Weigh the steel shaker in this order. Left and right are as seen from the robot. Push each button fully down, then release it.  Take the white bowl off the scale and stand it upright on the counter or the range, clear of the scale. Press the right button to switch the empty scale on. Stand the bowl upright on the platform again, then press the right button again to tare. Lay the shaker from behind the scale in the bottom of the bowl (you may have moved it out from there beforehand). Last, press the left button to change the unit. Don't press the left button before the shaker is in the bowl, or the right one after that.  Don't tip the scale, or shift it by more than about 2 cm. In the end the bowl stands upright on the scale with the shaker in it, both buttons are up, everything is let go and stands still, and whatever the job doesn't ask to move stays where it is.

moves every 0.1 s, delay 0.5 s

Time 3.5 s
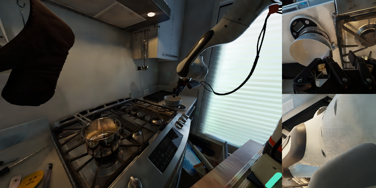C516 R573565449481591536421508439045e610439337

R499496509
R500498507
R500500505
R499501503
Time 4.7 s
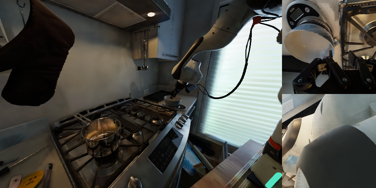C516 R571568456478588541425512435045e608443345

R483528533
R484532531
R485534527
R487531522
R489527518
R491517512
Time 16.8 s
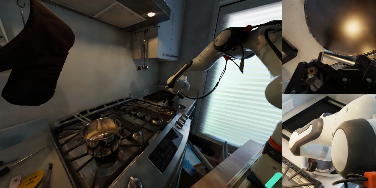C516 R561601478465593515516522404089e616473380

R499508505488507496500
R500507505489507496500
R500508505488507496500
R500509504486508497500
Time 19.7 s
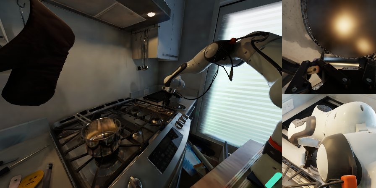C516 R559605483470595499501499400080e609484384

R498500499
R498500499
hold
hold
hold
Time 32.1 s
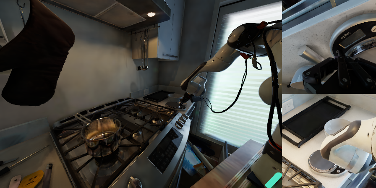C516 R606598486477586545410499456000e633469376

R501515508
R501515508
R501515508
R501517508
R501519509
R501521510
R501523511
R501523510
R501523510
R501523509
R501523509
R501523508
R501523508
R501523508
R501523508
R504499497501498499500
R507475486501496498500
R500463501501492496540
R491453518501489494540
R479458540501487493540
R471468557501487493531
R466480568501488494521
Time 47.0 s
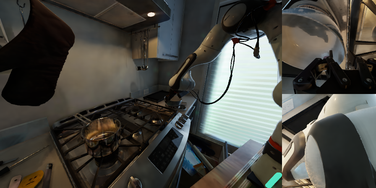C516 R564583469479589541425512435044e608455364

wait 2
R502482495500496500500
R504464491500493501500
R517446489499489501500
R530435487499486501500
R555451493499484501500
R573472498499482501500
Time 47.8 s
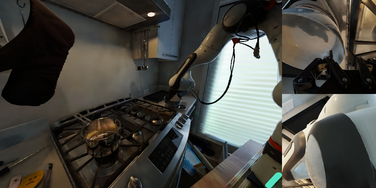C516 R563583469478589541425511435044e609454363

R584495506499482501500
R585509513499482502500
R580515522499482504500
R573515532500481506500
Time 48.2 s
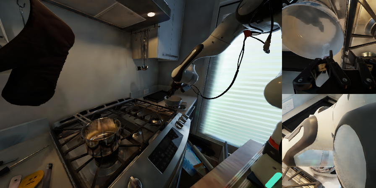C516 R567569468471588537431508428044e617449357

R567518544500481507500
R565522552500482507500
R539539551500483506460
R514555547500484505460
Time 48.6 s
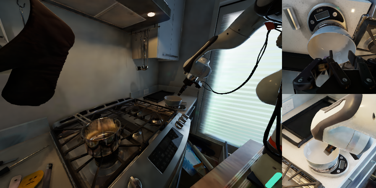C516 R593565467467590529445506417044e630446352

R483566537500484504461
R463571530499484503471
R459564524499486502482
R464556521499488501492
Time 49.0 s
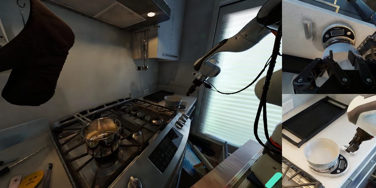C516 R615568474458588521461503408042e643453358

R481539518500492500500
R495525515501495499500
R505516512501497498500
R508512510501498497500
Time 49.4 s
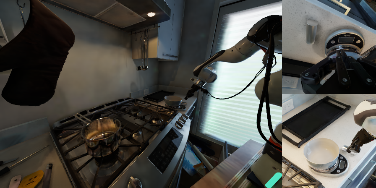C516 R612583481451586513475500403004e650467370

R506511508500499497500
R505512506
R503512505
R501509504
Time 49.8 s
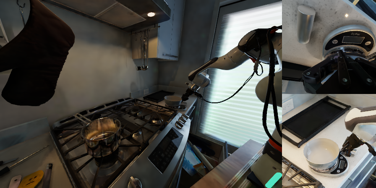C516 R603592484448585508482499402000e649476376

R499505503
R500501502
hold
R501498500
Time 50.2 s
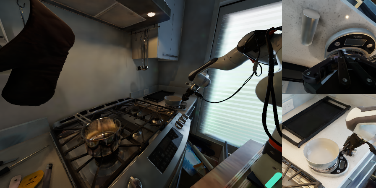C516 R605593485449585508483500401000e649478377

R501499499
R500499498
R500499498
R500499498
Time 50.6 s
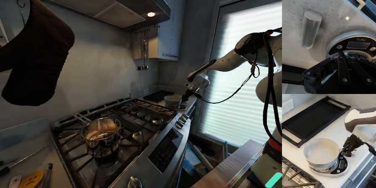C516 R605595486450586508484500401000e648480378

R500499498
R500499498
R500499498
R500499498
R500499498
R500499498
R500499498
R500499498
R500499498
R500502500
R499505501
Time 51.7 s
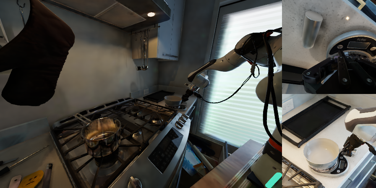C516 R605595487450586508483499401000e648480379

R499507502
R499509502
R499511503
R500513503
R500514503
R500515504
R499515505
R499516507
R499516508
R499519508
R499519508
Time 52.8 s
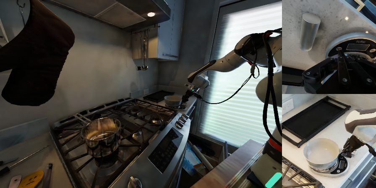C516 R605597486449586507483498401000e648480379

R499519508
R499519508
R499519508
R499519508
R499519508
R499519508
R499519508
R499519508
R512496504501506498500
R525473499501512496500
R544463511500520494540
R557456522500525492540
R552468530500525492540
R540484533500522494540
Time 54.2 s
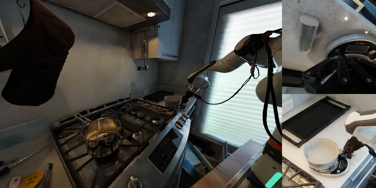C516 R605598485449586507483498401000e648480379

R520497527501515496531
R506504522502509498521
R499506517502504499512
R498505515503503500500
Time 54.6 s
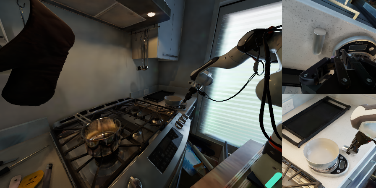C516 R617589489456589513466497406019e648475376

R499504514503502500500
R500504514503502500500
R499505512
R498504509
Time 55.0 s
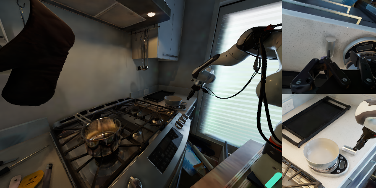C516 R625586493463591517453497412054e646473375

R498503506
R500501503
hold
hold
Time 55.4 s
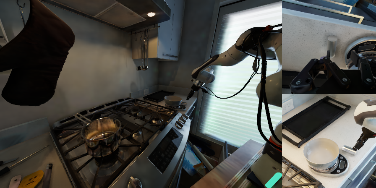C516 R625586494464591519452499412055e645473376

R500498499
R500499498
R499499498
R499499498
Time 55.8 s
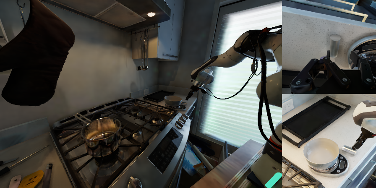C516 R625587497463591520451500413055e645475377

R499499498
R499499498
R499499498
R500499498
R500499498
R500499498
R500499498
R500499498
R500499498
R495512504
R491526511500501501500
R487536514
R486543518
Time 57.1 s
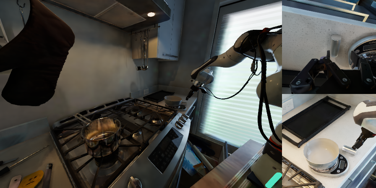C516 R625587497463591520451500413055e645476377

R488542520
R490539520
R496527518
R500516516
R503509513
R505505512
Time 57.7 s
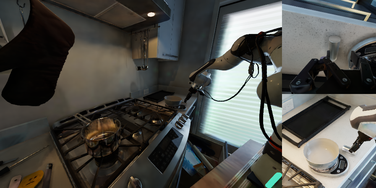C516 R621595497462591519452498412055e644480380

R504504510
R503505508
R501506505500501498460
R501504503500501499460
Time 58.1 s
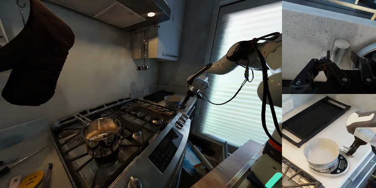C516 R618602499461590519452498412055e643486383

R500502501500501499460
R501500500500501500460
R501499499499500500469
R501499499499500500469
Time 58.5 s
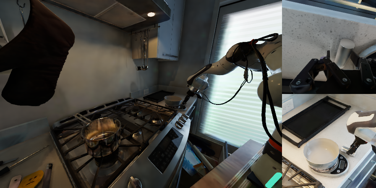C516 R619602501462590521451499413053e643487383

R500499499499500500469
R500499498
R499499498
R499499498
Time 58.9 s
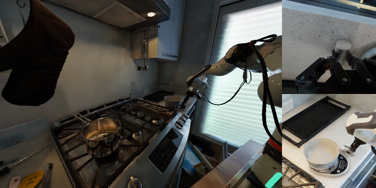C516 R619603502463591521450500413031e642488384

R499499498
R499499498
R499499498
R499499498
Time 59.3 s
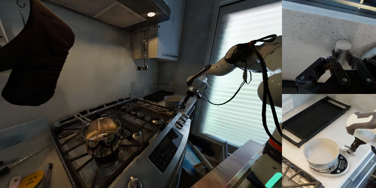C516 R619603502463591521450500413031e642488384

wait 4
R501483500
R501467500
R500446499
R500431498
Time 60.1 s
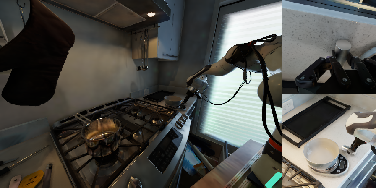C516 R619603502463591520450499413031e642488384

R496424493
R492423488
R474439476
R457455465
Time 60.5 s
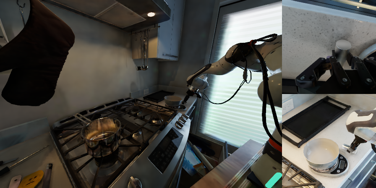C516 R619599503463591520450499413031e642486383

R442475455
R435488450
R434495450
R436498450
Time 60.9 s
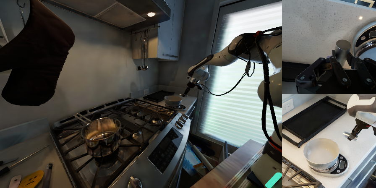C516 R618578505465591521450501413031e640476379

R445509455
R454518459503502500490
R471532469503502500490
R484542478502502500490
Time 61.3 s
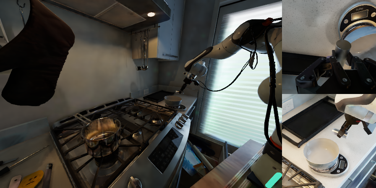C516 R602569496463591518452498413031e635466373

R495544487502502500490
R500544495503502501490
R502538499503502501490
R502533501503501500490
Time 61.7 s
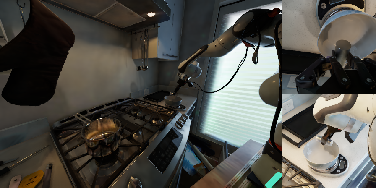C516 R583571485463591518452498412031e629460370

R501525501504500500490
R500518502504499500490
R500511503504499500490
R501506503504499500490
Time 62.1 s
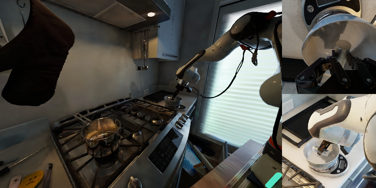C516 R580583481463591518451497413031e628462372

R501503504504499499490
R501502504504499499490
R500502504504499499514
R500502504504499500513
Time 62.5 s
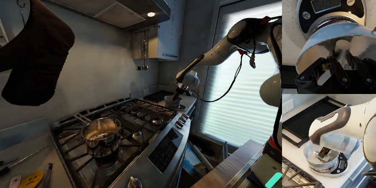C516 R580590480463591518450496414031e629466375

R500503503503499500513
R501503500502499500505
R500503498
R500502498
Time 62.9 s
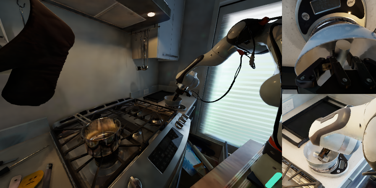C516 R580591480463591518450497414031e629466375

R500501497
R500500498
R500499498
R500498499
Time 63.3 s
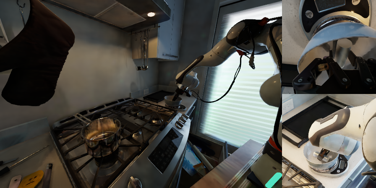C516 R581591482463591520450500413044e629467375

R500498499
R500498499
R500498499
R500498499
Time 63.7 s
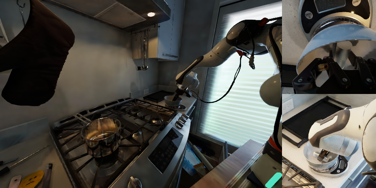C516 R581592481463591521451500413044e629467376

R500498499
R500498499
R500498499
hold
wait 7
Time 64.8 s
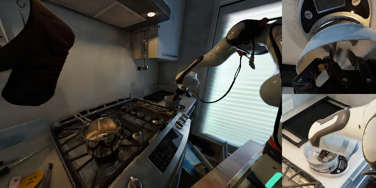C516 R580592481463591521450500413044e629467375

R503485498
R506469497501501501500
R511449493
R516436488500501502500
R530441475499501502500
R543451464499501502500
R556476452499501501500
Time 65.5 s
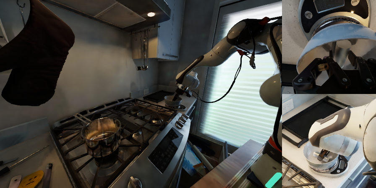C516 R581590481463590521450500413044e629465374

R563495445499501501500
R564510442499501501500
R562516443499501501500
R534529463500501501460
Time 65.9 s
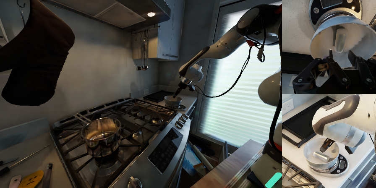C516 R587571479460588525448501415044e632455364

R507540483501502501460
R479547506502502502460
R463552521502502503471
R461549528502501503481
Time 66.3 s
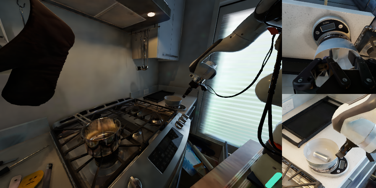C516 R605571466459588526446500416044e636448355

R466545532502502504492
R480531530502502503500
R492519526502502502500
R499510522
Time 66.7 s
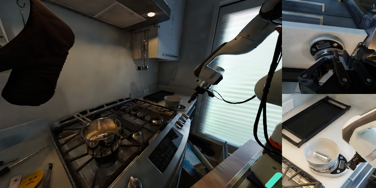C516 R610582457460588526445500416014e640449354

R501505519
R500504516
R500504515
R499505512
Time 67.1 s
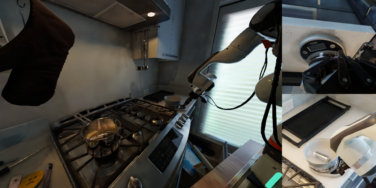C516 R600593460457586527445499417000e642457363

R499506509
R499504505
R499502502
hold
